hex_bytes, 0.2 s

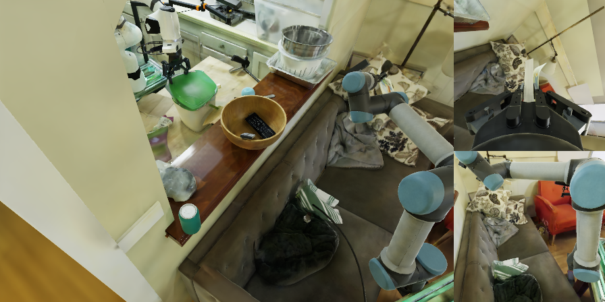R 661 793 1037, 68 45 59, 61 -78 -11, 19. Camera 1726, 0 78 63, 100 0 0

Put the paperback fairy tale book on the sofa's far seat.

7105E7BB07A0697882FFF
